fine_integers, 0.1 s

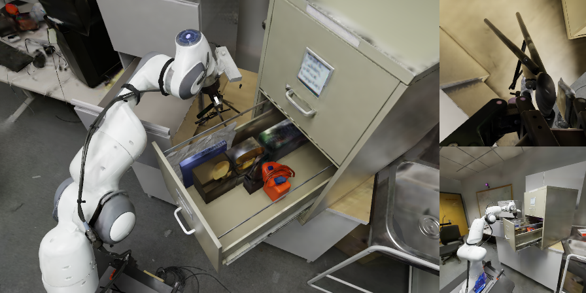R 766 -22 318, 30 -9 -95, -67 -73 -14, 33. Camera 114 -339 1104, 50 23 -83, 44 -90 1
76566,-2236,31799,-28613,11413,-4879,3257

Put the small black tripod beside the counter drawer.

75346,-2007,28553,-29517,10984,-4410,0
